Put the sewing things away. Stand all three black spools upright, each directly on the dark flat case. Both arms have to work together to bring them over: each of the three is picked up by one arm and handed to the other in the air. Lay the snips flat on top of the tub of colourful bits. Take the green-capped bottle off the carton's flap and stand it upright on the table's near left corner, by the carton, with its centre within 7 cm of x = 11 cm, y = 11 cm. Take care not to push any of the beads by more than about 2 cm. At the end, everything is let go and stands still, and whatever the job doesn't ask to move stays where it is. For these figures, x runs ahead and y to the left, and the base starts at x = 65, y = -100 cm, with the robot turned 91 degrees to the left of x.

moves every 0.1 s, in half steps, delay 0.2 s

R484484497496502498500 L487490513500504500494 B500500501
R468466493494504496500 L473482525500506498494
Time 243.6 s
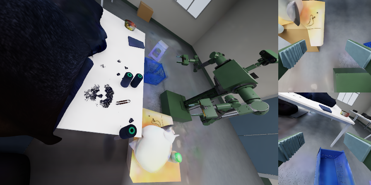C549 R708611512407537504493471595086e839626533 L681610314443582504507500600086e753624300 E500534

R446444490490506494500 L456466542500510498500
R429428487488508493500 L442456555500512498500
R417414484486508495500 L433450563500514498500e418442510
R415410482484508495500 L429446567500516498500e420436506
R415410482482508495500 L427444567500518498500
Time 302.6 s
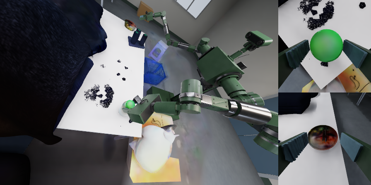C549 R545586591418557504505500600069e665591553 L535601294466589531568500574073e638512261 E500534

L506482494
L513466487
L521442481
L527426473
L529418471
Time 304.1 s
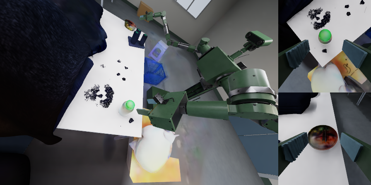C549 R546586591418557504505500600069e665591553 L544577287466589531568500573073e650500252 E500534

hold
hold
hold
hold
hold
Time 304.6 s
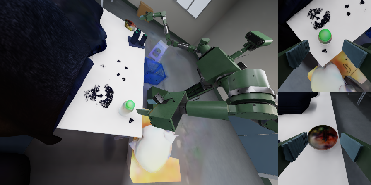C549 R546586591418557504505500600069e665591553 L544577287466589531568500573073e650500252 E500534

hold
hold
hold
hold
hold
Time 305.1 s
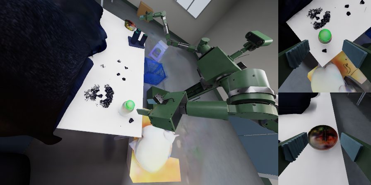C549 R546586591418557504505500600069e665591553 L544577287466589531568500573073e650500252 E500534

done
